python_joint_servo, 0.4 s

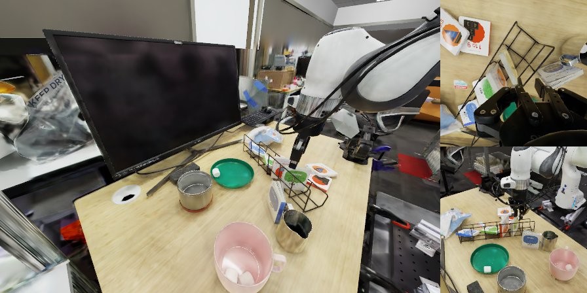R joints 11 -3 -5 -147 1 146 -5, 452 50 146, 2 1 -100, -14 99 1, 32. Camera 356 515 444, 58 -63 -51, -73 -68 1
arm.servo_j([0.192, -0.052, -0.083, -2.563, 0.022, 2.550, -0.095])
arm.gripper.move(0.032)

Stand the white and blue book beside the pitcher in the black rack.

arm.servo_j([0.207, -0.070, -0.027, -2.544, 0.004, 2.488, 0.376])
arm.gripper.move(0.036)
